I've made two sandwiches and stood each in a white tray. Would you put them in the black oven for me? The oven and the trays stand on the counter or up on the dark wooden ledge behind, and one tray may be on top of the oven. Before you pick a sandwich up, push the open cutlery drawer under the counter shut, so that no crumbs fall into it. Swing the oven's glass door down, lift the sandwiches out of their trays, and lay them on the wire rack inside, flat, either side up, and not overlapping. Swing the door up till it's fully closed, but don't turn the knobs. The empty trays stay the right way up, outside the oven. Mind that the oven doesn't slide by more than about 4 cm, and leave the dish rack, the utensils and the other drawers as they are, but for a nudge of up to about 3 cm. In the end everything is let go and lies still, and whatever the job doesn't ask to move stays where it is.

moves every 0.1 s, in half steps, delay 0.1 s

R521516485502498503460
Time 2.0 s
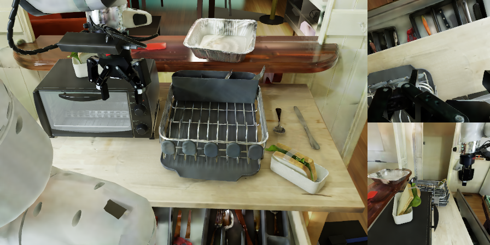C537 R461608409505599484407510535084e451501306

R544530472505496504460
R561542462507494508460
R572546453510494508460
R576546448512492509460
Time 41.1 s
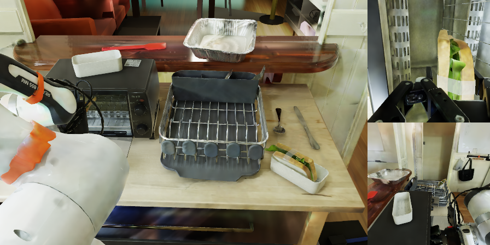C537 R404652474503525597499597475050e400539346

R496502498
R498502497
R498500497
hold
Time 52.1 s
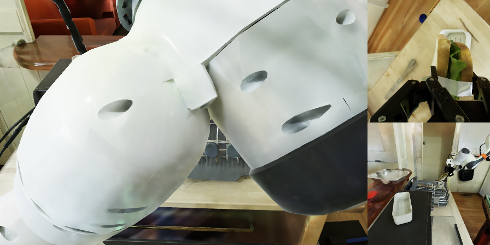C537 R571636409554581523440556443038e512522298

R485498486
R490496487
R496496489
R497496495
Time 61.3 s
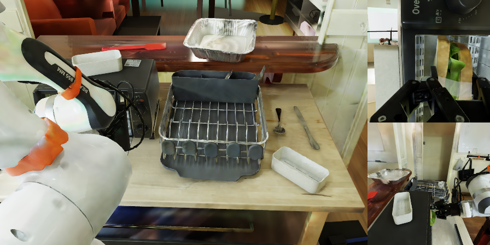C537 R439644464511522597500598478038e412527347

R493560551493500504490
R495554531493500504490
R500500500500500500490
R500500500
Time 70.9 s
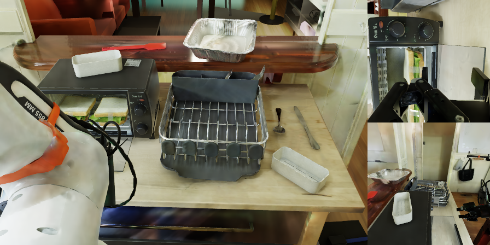C537 R443653415523539589499592460060e416515326

R509560492491504501500
R507560500489506502500
R505558504490506503500e437556512
R503554505490506503500e443552510
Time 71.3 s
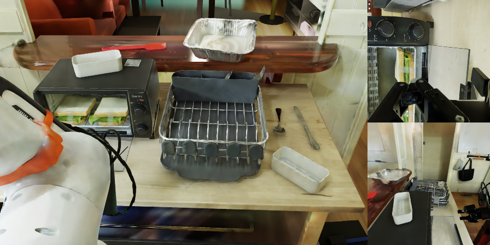C537 R444659413523541588500591458060e410519327

R501550506490506503500
R502548503490504503500
R502548503490504503500
R502548503490504503500
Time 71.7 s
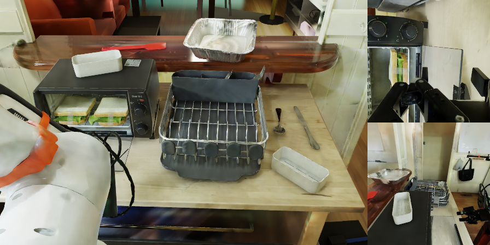C537 R444662413524543587500590456060e405523327

R501542502491504505500
R501536502491504505500
R501532502491504505500
R501530502493504504500e479524508
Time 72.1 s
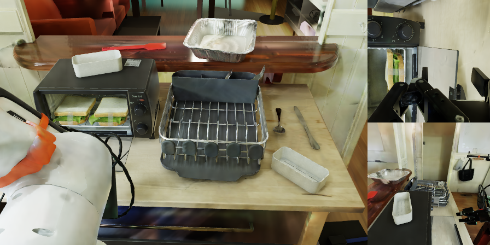C537 R444664413524544587500589455060e403525328

R498528501493504504500e480522510
R500528500493504504500
R499524503495502503500
R501518502
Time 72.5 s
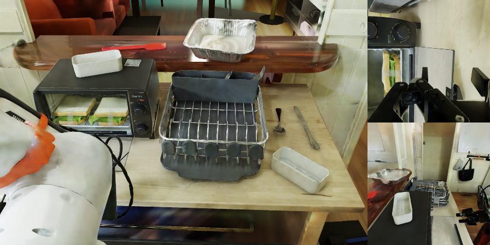C537 R444666413525546585499588453060e402526328

R501510502
hold
hold
R497496499
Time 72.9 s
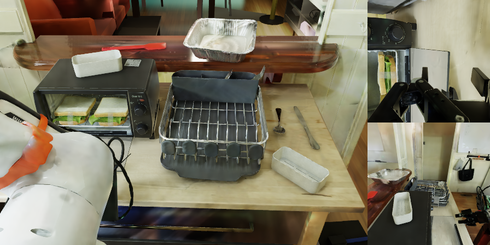C537 R445668414525547585498588452060e400529329

R497496499
R497496499
R497496499
R497496499
R497496499
R497496499
R497496499
R499496517
R500496535
R504498549
R509498558
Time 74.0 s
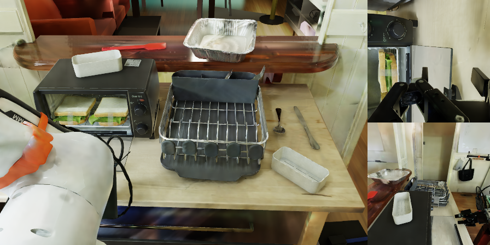C537 R443668416524547585498588452060e401528330

R510500557
R512502556
R510502541
R510502529
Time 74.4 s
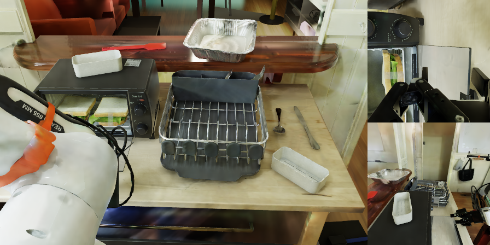C537 R443667423523547585496588453060e402528333

R509484515
R508466509
R508436514503500493500
R508410518506500494500
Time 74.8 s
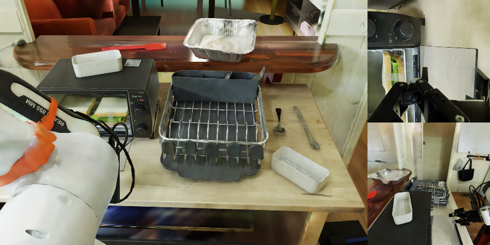C537 R444666425524548584496587451060e404527334

R510384536510500497500
R509370550510500497500e603410462
R510368568511500498500e608416471
R508374577509500499500
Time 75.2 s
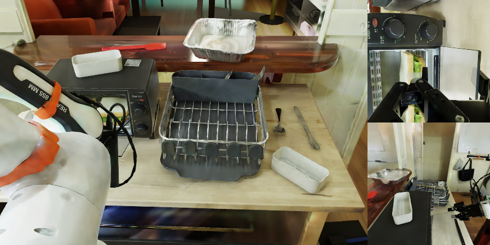C537 R444652430524545586497589454060e411519329

R506388589509500499500
R506398604508500498500
R503416607510498497500
R501432604509498495500
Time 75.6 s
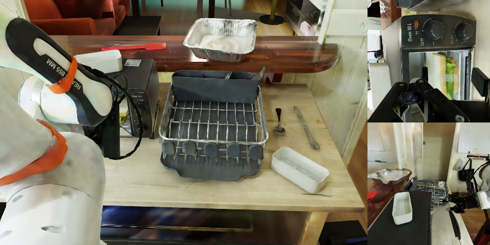C537 R445638440524543587496590457060e423511328

R501448592509498495500
R500466567506498494500
R500476558505498492500
R497482550503498493500
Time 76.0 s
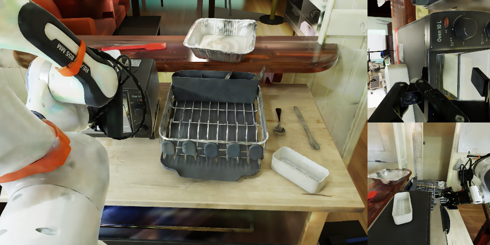C537 R446631451524540588495591460060e425511331

R497486550503498493500
R497488546503498493500
R497490539503498493500
R495494535503498493500
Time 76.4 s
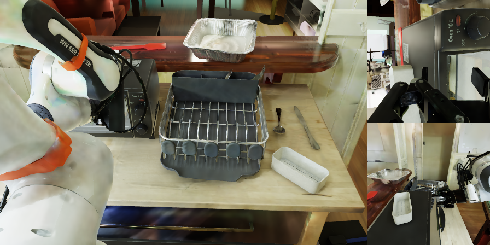C537 R446630456524540589495592460060e425512333

R496496533503500493500
R495496535503500493500
R494498529
R496498528e479516515
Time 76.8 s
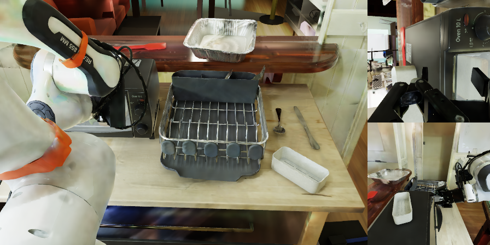C537 R446629458524539589496592461060e424513334

R496500525e480516514
R496500521
R494502517
R495502515
